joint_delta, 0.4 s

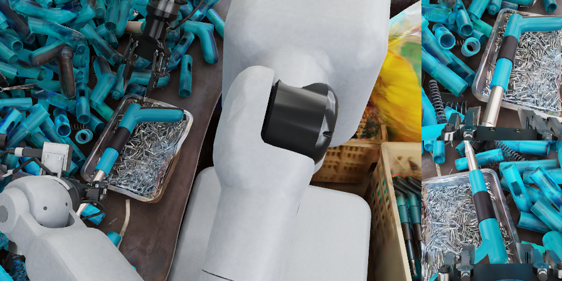R joints -64 25 7 125 23 -34 -39, 324 -104 105, 21 61 -76, 95 -30 3, 52. L joints 53 -25 -3 -118 -17 29 57, 338 140 106, 10 -59 -80, -99 -11 -3, 48. Camera -6 581 992, 13 -55 -82, -97 -23 0

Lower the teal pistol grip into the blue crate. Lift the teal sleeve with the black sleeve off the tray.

R629540393467454481433499 L391442577541566501589499
